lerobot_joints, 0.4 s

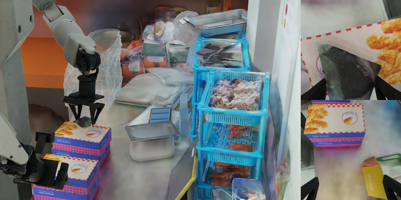R joints 10 -87 41 93 -33 23 41, 325 -457 201, 11 68 -72, 99 -16 0, 90. L joints 18 29 -64 -105 -45 36 76, 328 -32 149, -6 -19 -98, -92 39 -2, 63. Camera 685 -1462 938, -8 89 -44, 100 9 0
{"right_j1.pos": 10.3, "right_j2.pos": -87.3, "right_j3.pos": 40.6, "right_j4.pos": 93.0, "right_j5.pos": -33.2, "right_j6.pos": 23.4, "right_j7.pos": 41.1, "right_grip.pos": 100, "left_j1.pos": 17.9, "left_j2.pos": 29.1, "left_j3.pos": -63.9, "left_j4.pos": -104.6, "left_j5.pos": -44.9, "left_j6.pos": 36.5, "left_j7.pos": 75.9, "left_grip.pos": 70}

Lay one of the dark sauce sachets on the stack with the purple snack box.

{"right_j1.pos": 10.3, "right_j2.pos": -87.4, "right_j3.pos": 40.6, "right_j4.pos": 93.5, "right_j5.pos": -32.9, "right_j6.pos": 23.0, "right_j7.pos": 40.7, "right_grip.pos": 100, "left_j1.pos": 16.8, "left_j2.pos": 28.2, "left_j3.pos": -64.7, "left_j4.pos": -102.6, "left_j5.pos": -44.9, "left_j6.pos": 35.1, "left_j7.pos": 74.7, "left_grip.pos": 66}
